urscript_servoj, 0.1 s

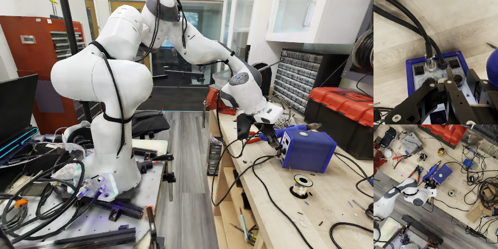R joints 84 55 -61 -124 122 158 -50, 603 156 67, 60 5 -80, 21 95 22, 26. Camera 209 -479 465, 2 90 -44, 100 -1 3
servoj([1.4747, 0.9567, -1.0598, -2.1712, 2.1279, 2.7600, -0.8792])
rq_move(181)

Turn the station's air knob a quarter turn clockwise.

servoj([1.4783, 0.9524, -1.0635, -2.1783, 2.1284, 2.7526, -0.8825])
rq_move(178)
